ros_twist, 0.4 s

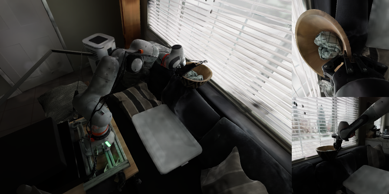R 792 156 471, 36 -3 -93, -93 0 -36, 15. Camera 38 -546 1257, 33 60 -73, 88 -48 0

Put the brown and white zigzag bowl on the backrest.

twist: {linear: {x: -0.001, y: 0.000, z: -0.003}, angular: {x: 0.00, y: -0.01, z: 0.00}}
gripper: {position: 0.053}
